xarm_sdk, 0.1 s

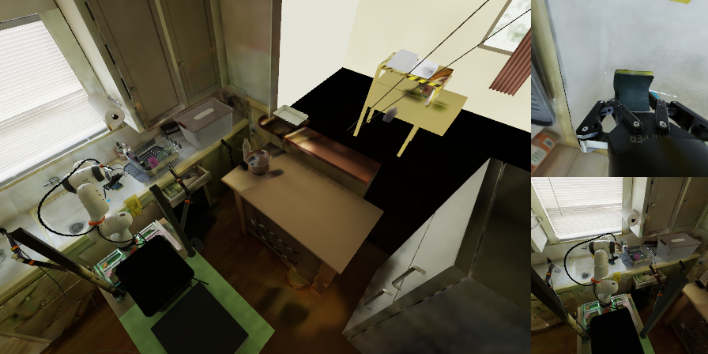R 590 -191 -18, 15 -11 -98, -22 97 -14, 61. Camera -1226 -92 1649, 43 -48 -77, -74 -67 0
arm.set_servo_cartesian([590.1, -190.8, -17.5, -172.0, 7.2, -166.1])
arm.set_gripper_position(623)

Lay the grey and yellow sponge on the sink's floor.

arm.set_servo_cartesian([610.5, -200.5, -99.0, -172.8, 7.7, -161.5])
arm.set_gripper_position(213)
